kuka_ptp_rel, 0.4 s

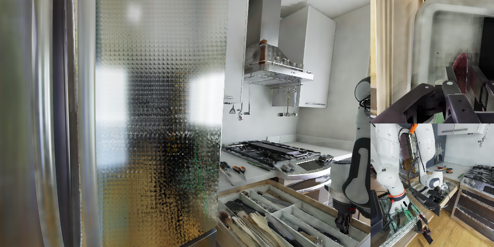R joints -22 18 -17 -157 -38 177 -9, 295 -224 -127, -5 -14 -99, -15 98 -13, 22. Camera -46 730 429, 93 -35 -9, -35 -94 3

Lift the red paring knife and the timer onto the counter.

PTP_REL {A1 0.79, A2 1.73, A3 -0.91, A4 0.59, A5 -0.33, A6 1.26, A7 0.49}
GRIP(22.0)
